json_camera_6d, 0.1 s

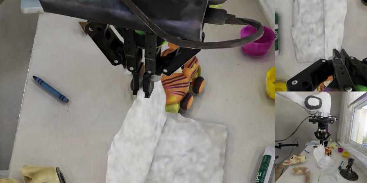R 7 -8 516, 1 74 68, -95 -20 22, 9. Camera 470, 0 -73 -68
{"arm": {"position": [0.007, -0.008, 0.516], "rotation": [-0.298, 0.648, -0.701, -0.955, -0.198, 0.223], "gripper": 0.009}}

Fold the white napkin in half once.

{"arm": {"position": [0.010, -0.008, 0.517], "rotation": [-0.298, 0.645, -0.704, -0.955, -0.198, 0.222], "gripper": 0.000}}
